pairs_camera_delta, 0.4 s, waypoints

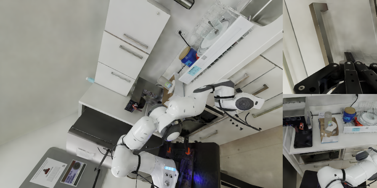R 737 11 828, 64 -11 76, -40 -89 21, 0. Camera 544, -89 -43 -15

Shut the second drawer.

position x=+0 y=-9 z=-5 rotation rx=+0.2 ry=+0.5 rz=-1.1
